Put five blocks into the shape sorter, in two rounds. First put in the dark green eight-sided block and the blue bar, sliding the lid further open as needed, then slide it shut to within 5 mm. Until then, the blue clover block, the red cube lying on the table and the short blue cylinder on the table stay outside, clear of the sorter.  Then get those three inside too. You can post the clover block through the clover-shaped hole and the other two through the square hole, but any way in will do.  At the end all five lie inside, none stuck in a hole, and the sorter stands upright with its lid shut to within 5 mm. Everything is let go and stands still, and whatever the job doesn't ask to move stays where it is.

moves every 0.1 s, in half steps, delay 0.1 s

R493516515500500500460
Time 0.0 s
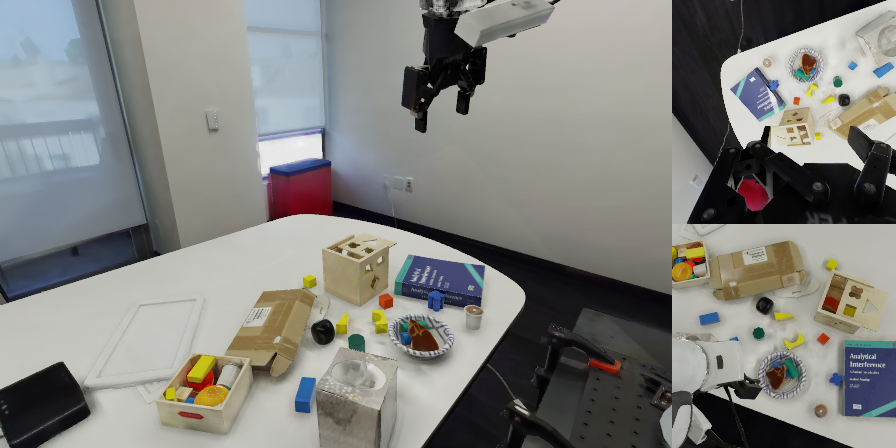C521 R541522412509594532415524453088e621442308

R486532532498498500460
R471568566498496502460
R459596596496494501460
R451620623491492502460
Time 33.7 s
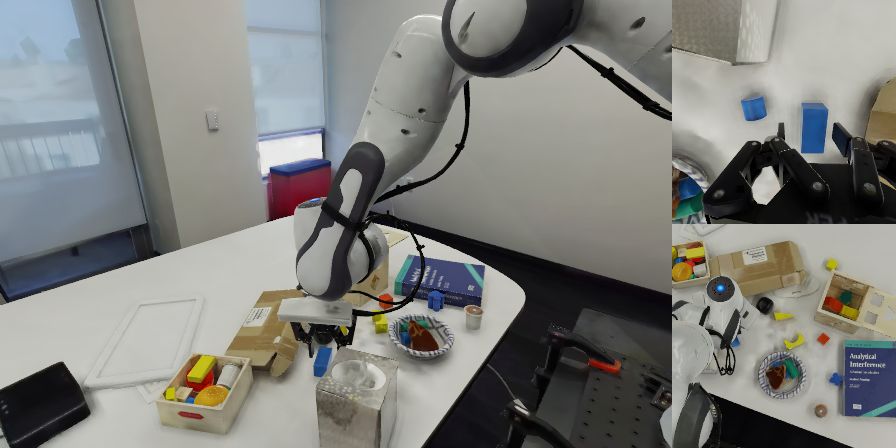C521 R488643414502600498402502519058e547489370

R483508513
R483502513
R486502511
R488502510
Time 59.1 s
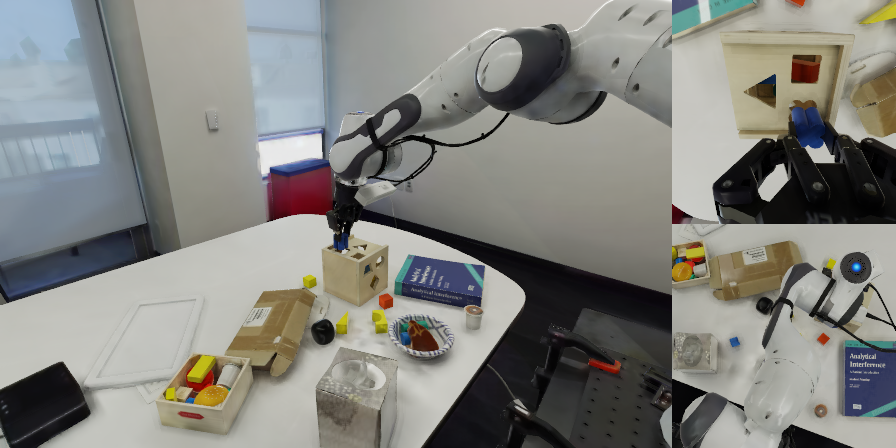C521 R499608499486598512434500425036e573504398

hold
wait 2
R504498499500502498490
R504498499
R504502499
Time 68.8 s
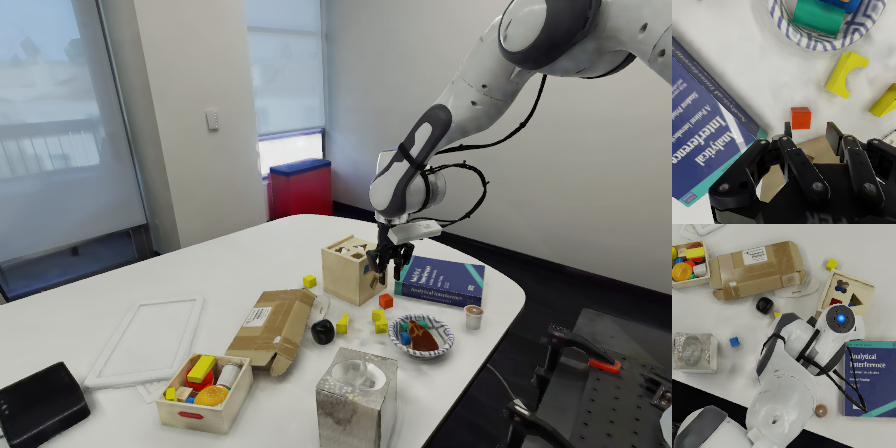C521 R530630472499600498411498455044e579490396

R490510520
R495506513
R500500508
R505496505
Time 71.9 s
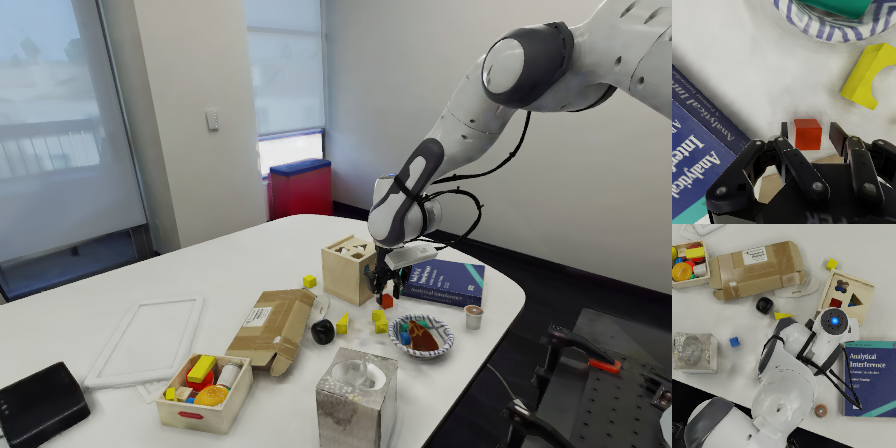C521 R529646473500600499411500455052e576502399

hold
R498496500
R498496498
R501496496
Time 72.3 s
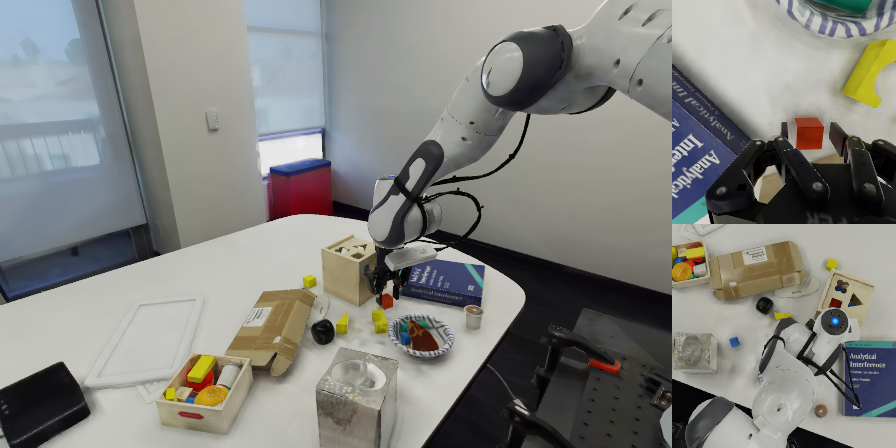C521 R529646473500600500411500455052e576503399

R501498496
R501498496
R503498496
R503498496
R503498496
R503498496
R501498496498500500460
R501496496498500500460
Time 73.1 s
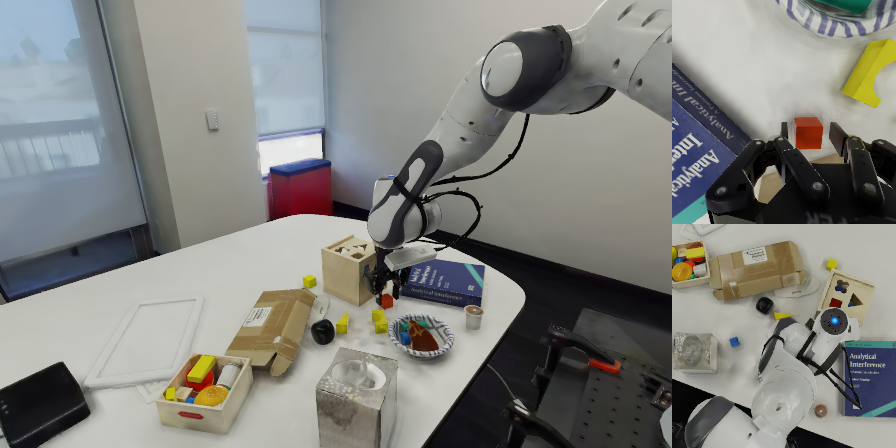C521 R529646473500600500411500455050e576503399

R501496496498500500460
R501496496498500500461
R501498496498500500470
R501498496498500500471
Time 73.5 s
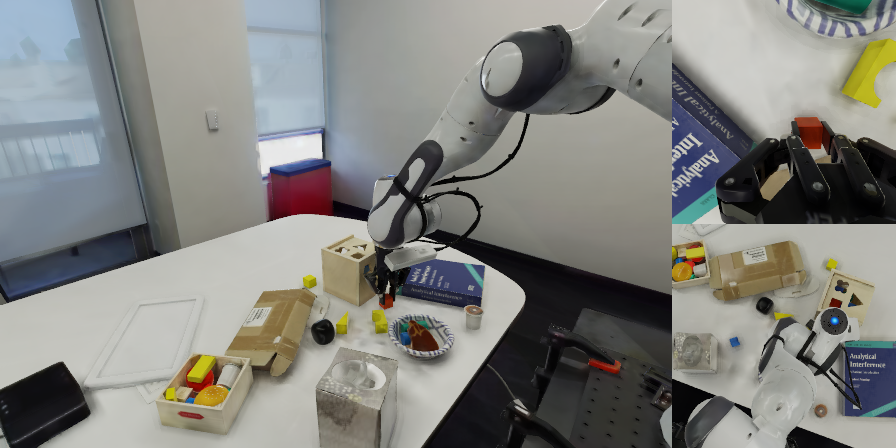C521 R529646473500600500411500455029e576503399

R501498496498500500471
R501498496
R500498498
hold
hold
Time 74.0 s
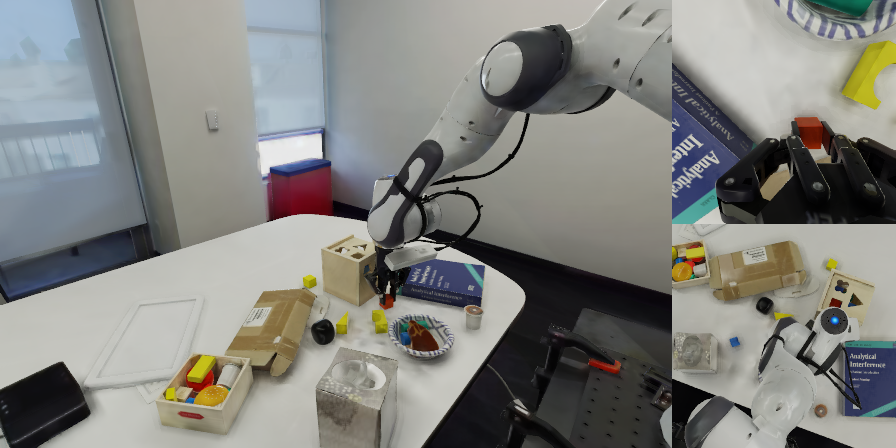C521 R529646473501600499411500455029e576502399

R498480500
R498460500
R498440500500496500490
R500426498
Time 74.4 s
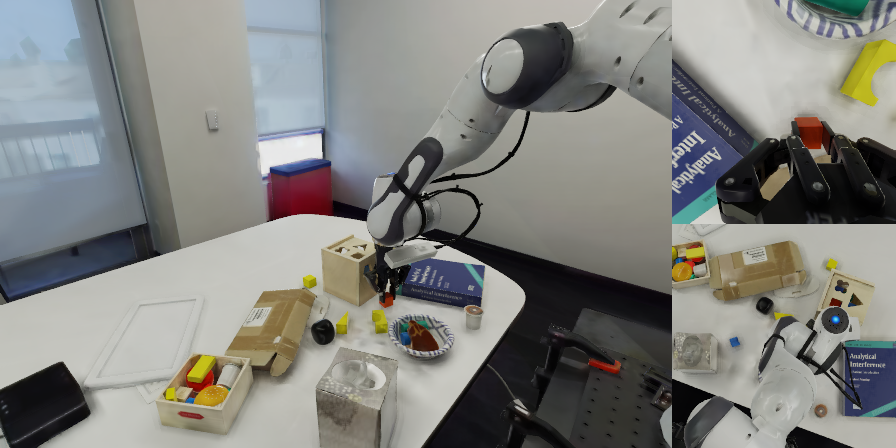C521 R529644474501600500411500455029e576501399

R499412494500492502490
R498402491500488502490
R493378495500480502490
R490356498498474502490
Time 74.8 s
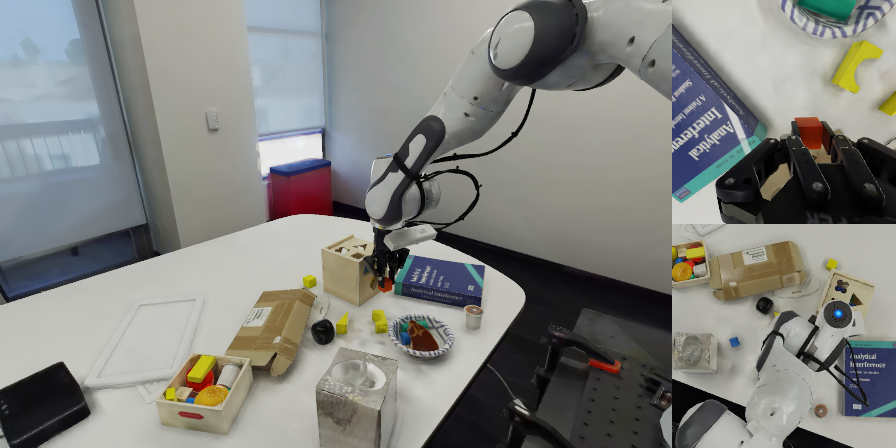C521 R528632475501600500413501451029e577492397

R480344510498468502490
R469340521498464502490
R454374536500466502490
R441410552500470502490
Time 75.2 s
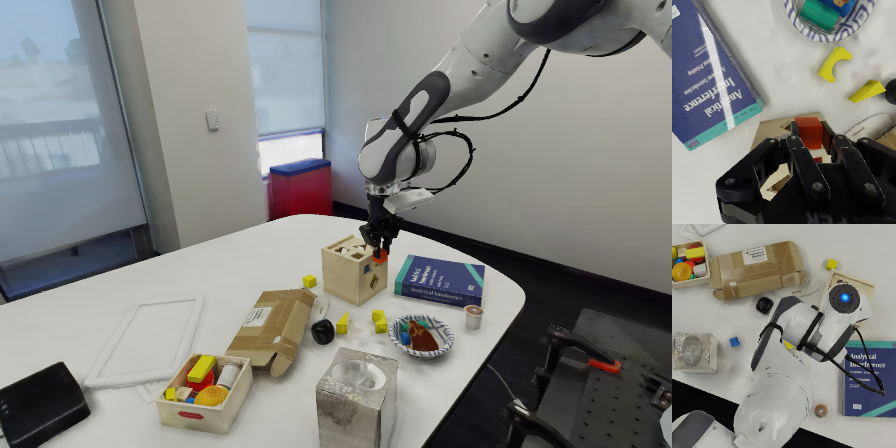C521 R524609477501600499421500438029e579482393

R434476565502474502490
R431532572502478502490
R444574567502484500490
R458596559502488500490
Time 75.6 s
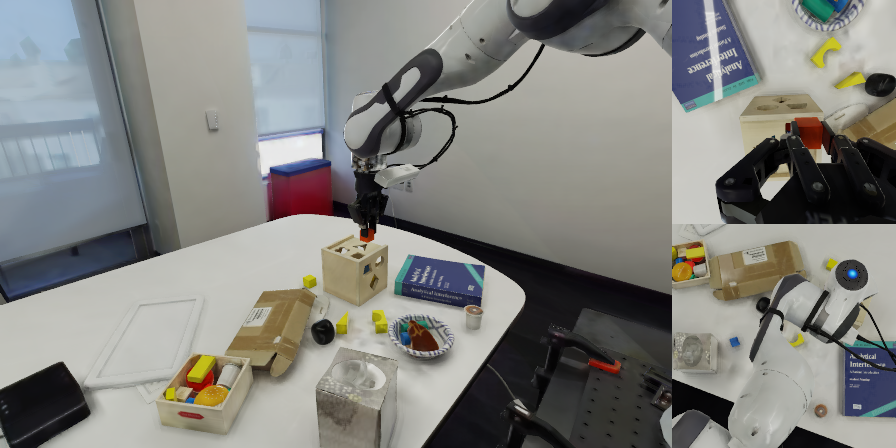C521 R516599481500600498430499428029e578483392

R476582548502494500490
R490554543
R497528538
R499510535506498499490
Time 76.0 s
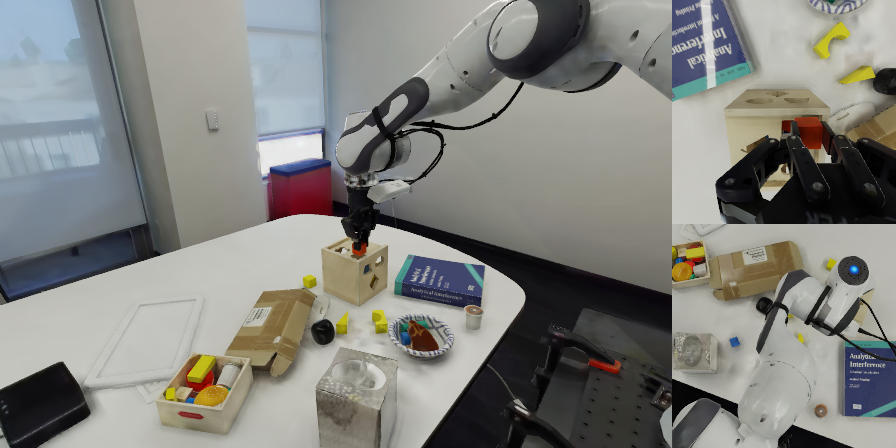C521 R512610484500600497433497426029e575494396

R501506529506498499490
R498508522
R497508516
R498506508
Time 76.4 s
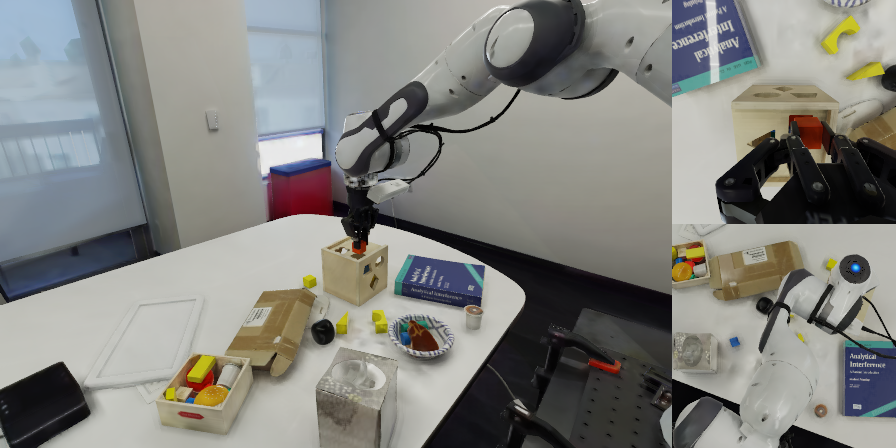C521 R512610487501600499434500425029e574496397

R499504504
hold
hold
hold
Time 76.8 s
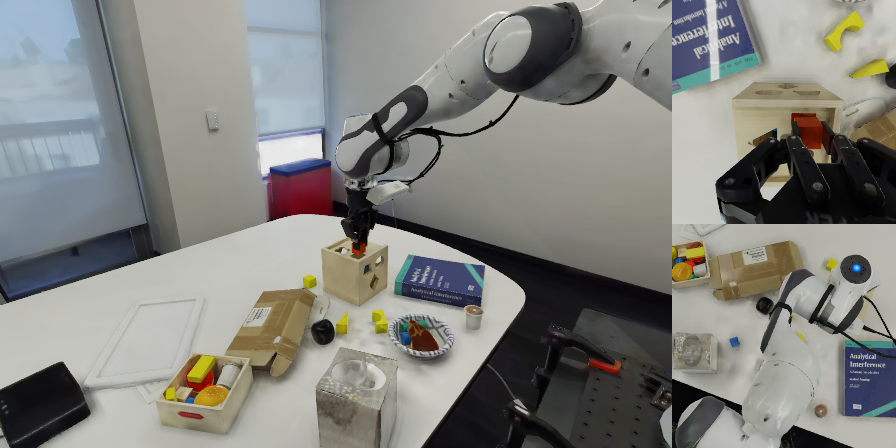C521 R512611488500600500434500425029e575498397

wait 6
R500498500500504498490
R500498502500508498490
R500502502500508498490
R500506502
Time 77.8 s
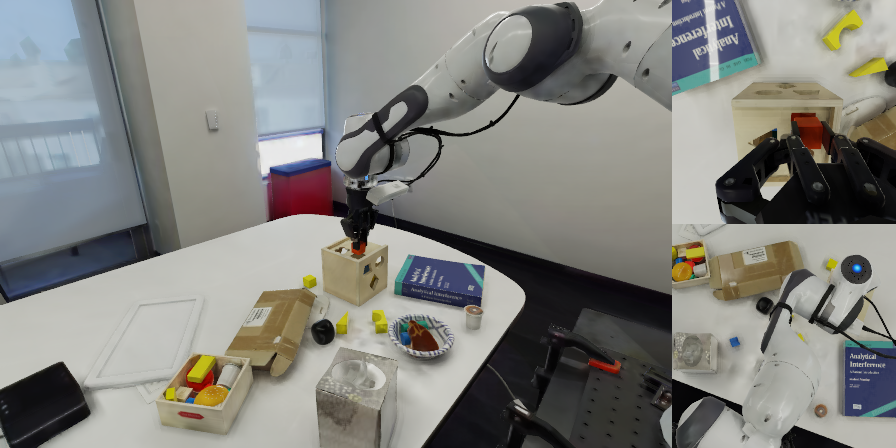C521 R511611488500600499432499426029e575498397

R500512502
R500516502
R500518502
R500518502
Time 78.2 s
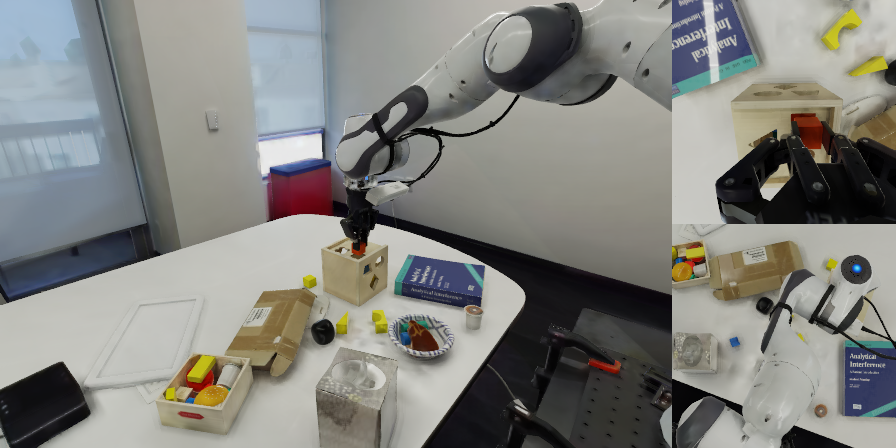C521 R511611488500600499431499427029e575498397

R499518504
R499516506
R497518507
R497518507
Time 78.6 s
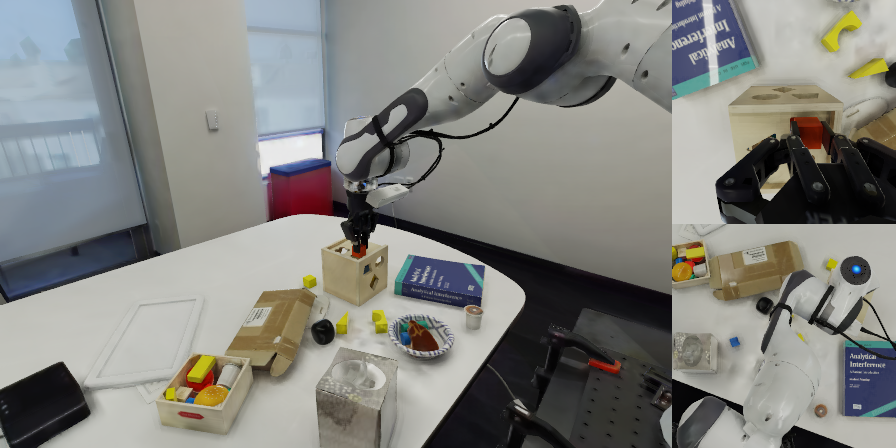C521 R512613487500600498431499427029e575498398

R496516509
R496514511
R496510511
R496510511
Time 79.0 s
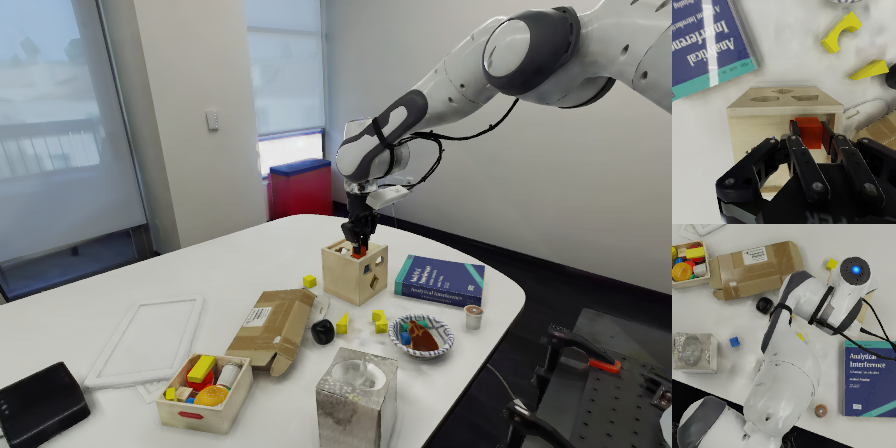C521 R512614487500600498431499427029e575499398

R496510511
R496510511
R496510511
R496510509
R498510508
R499508504
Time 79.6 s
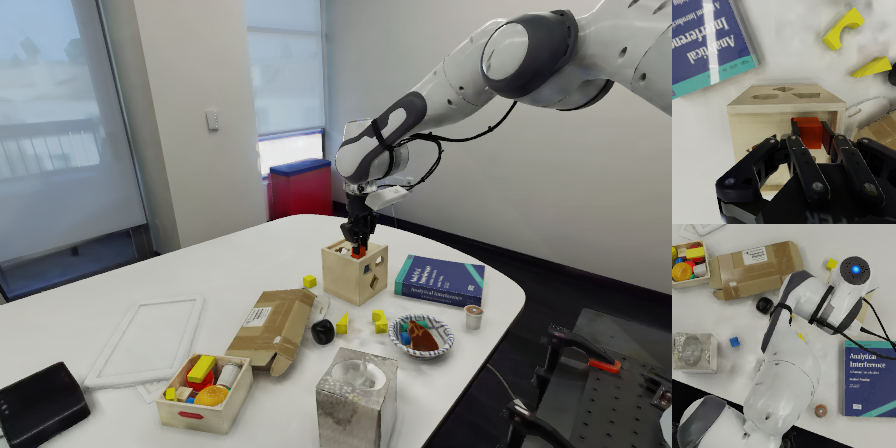C521 R512615488500600499431500428029e574500398

hold
R500496502
R500494502
R500494500
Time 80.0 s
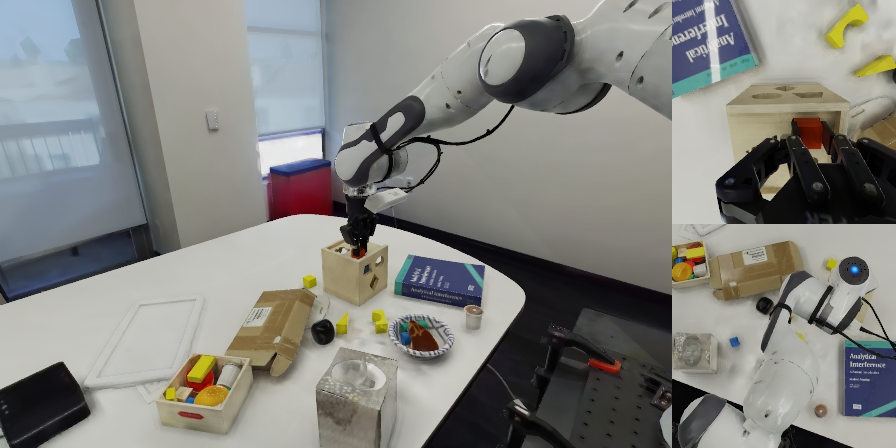C521 R511616488501600500431500428029e573501398

R500496498
R503498496
R503498496
R503498496
R503498496
R503498496
R503498496498500500514
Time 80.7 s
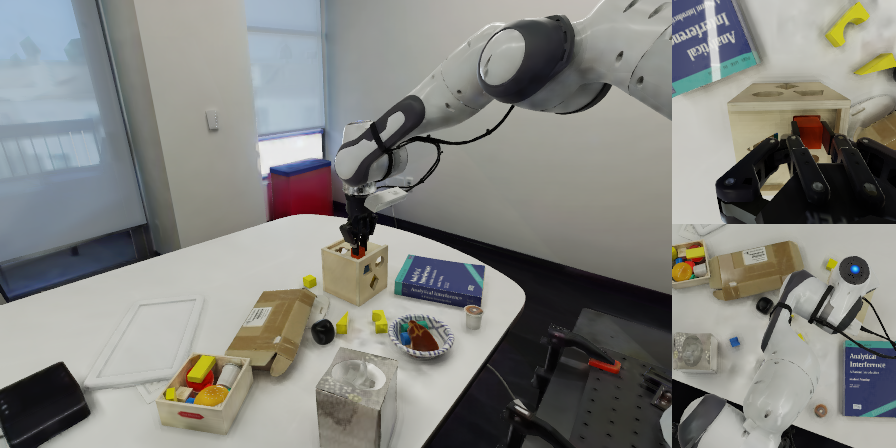C521 R511615489501600500431500428029e573501398

R503498496498500500509
R503498496498500500509
R503498496
R501498496
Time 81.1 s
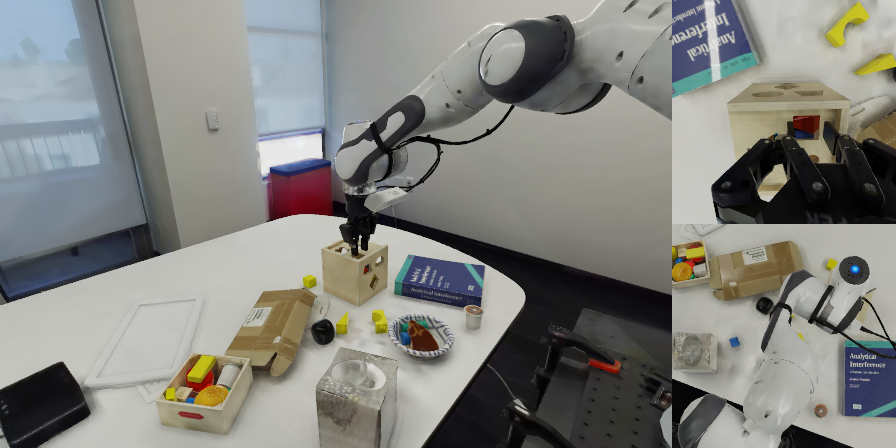C521 R511615489501600500431500428038e573501398

hold
hold
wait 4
R498480498
R499462496
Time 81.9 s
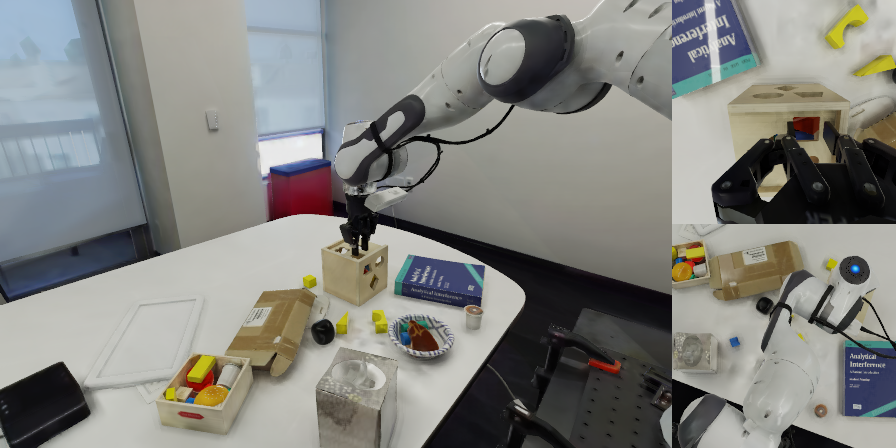C521 R511615488501600500431500428038e574501398

R496452469500506502500
R493448442498510502500
R491470390494522501500
R488490351494532501500
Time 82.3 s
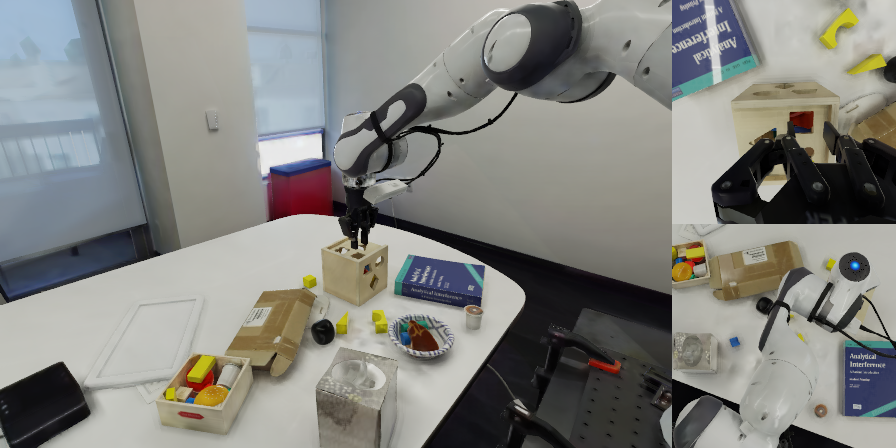C521 R511609486501600499429500430038e574495396

R489514329494540501500
R493528319494548501500
R498536320492552498500
R503538327494556499500
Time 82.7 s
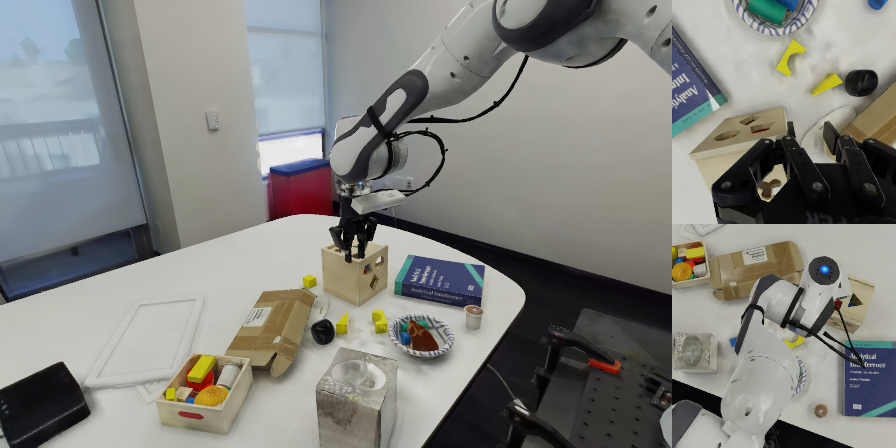C521 R506611464501600494416497445038e573484390

R506540336494558497500
R504542342494558497500
R502546343495556495500
R498548345497554495500
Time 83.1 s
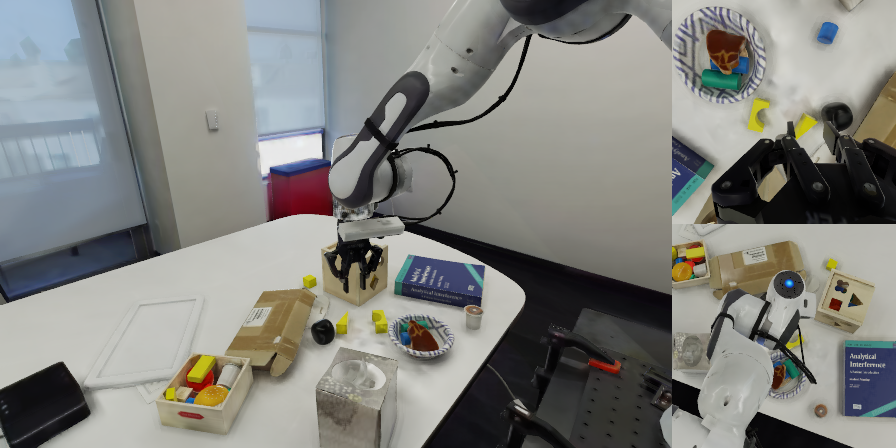C521 R505619440501599488404497471038e569478384

R497552351499548496500
R496554353498542498500
R499546382500530498500
R499536410502522500500
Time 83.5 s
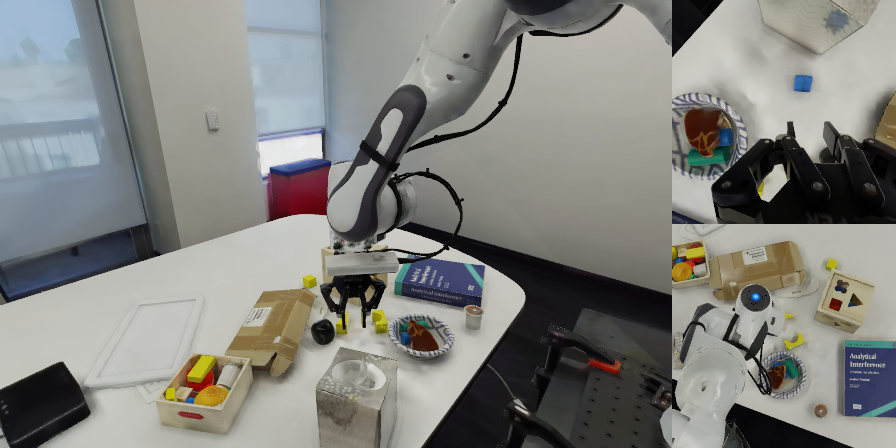C521 R504628417501599484400500493038e565476379

R501520451504514501500
R502508480504508503500
R503500496504504503500
hold
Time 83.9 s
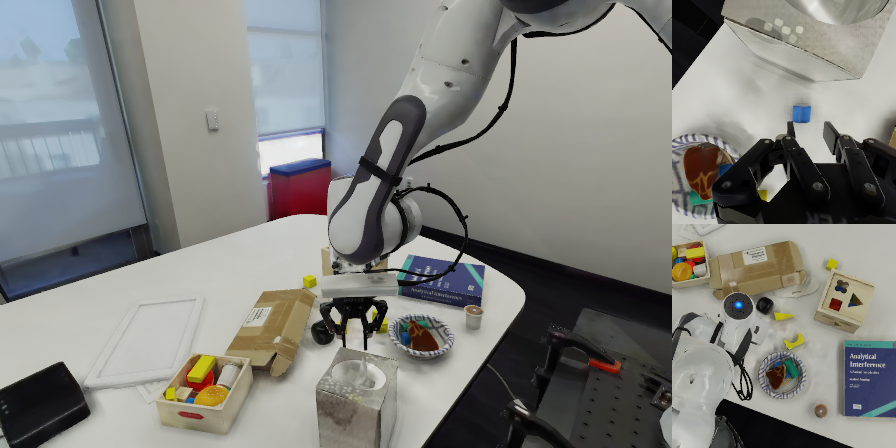C521 R504632408502599484400501500038e562476377

hold
R496496499
R498496498
R499498496
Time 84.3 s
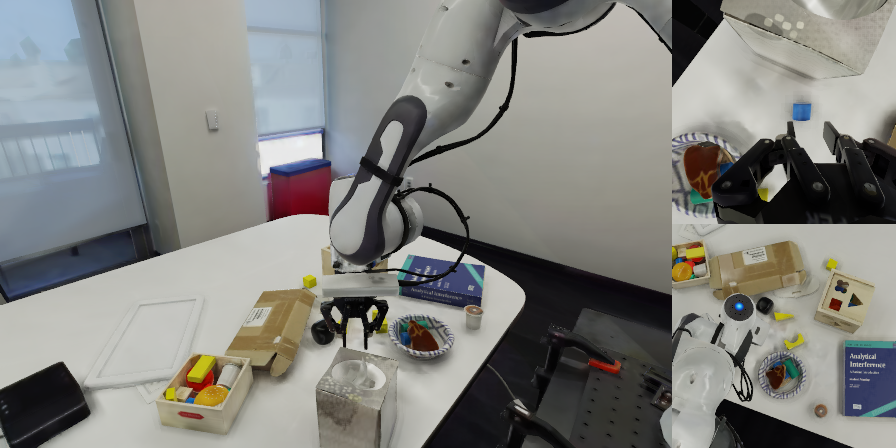C521 R504632409500599485400501501038e562476377

R499498496
hold
hold
hold
